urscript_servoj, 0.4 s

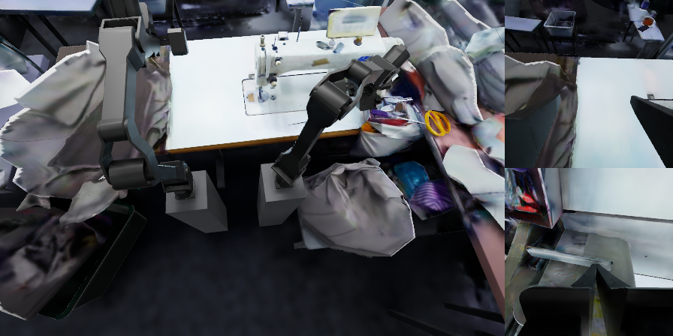R joints -54 101 68 -28 -21 128, 297 -469 93, 55 -15 -82, 0 98 -18, 0. L joints 0 70 74 -44 0 0, 355 171 285, 76 0 -65, 0 -100 0, 85. Camera -237 -32 774, 36 -4 -93, -11 -99 0
servoj([-0.9343, 1.7667, 1.1838, -0.4960, -0.3585, 2.2380]) # right
rq_move(255) # right
servoj([0.0046, 1.2291, 1.2834, -0.7642, 0.0051, 0.0073]) # left
rq_move(2) # left

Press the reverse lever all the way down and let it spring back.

servoj([-0.9223, 1.8165, 1.1444, -0.4093, -0.3522, 2.2506]) # right
